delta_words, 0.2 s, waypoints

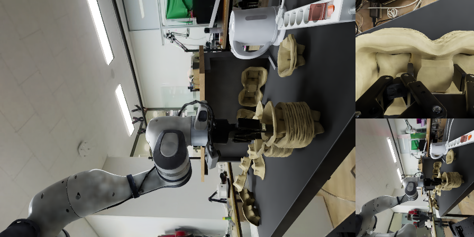R 612 191 -36, -2 100 3, 96 1 28, 56. Camera 298, 99 -11 -13, 11 99 0

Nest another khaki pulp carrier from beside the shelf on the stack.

R right 9 down 21 cw 1 tipright 2 close 40
